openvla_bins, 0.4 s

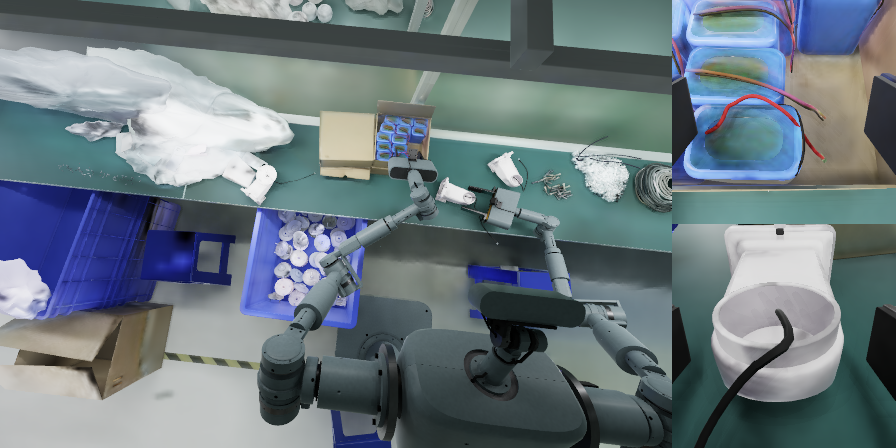R 552 -106 1150, -90 -32 30, 38 -91 17, 88. L 272 -264 1052, 9 -58 81, 99 11 -4, 80. Camera 1560, 0 -17 -99

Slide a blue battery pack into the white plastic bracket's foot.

126 128 129 128 128 128 254 128 127 129 128 126 128 230
